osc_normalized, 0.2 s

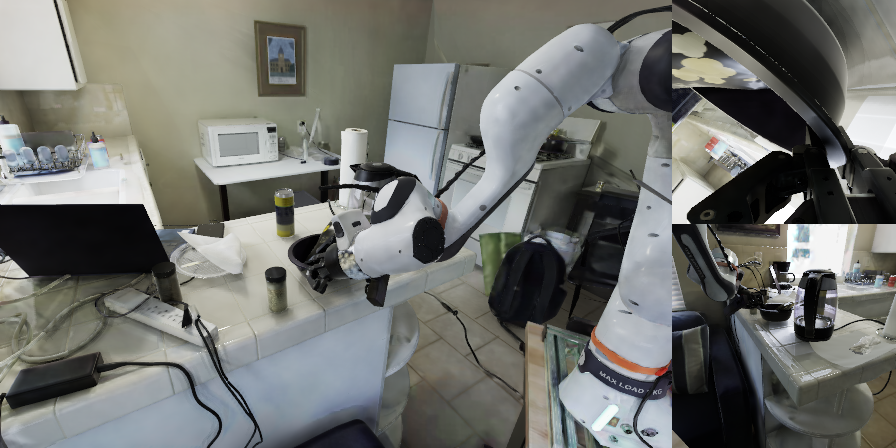R 624 158 639, 80 -24 -55, -14 82 -56, 14. Camera 263 686 1044, 44 -80 -42, -87 -50 3

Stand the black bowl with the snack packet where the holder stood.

[-0.003, -0.001, -0.048, 0.002, -0.001, -0.001, 0.99]
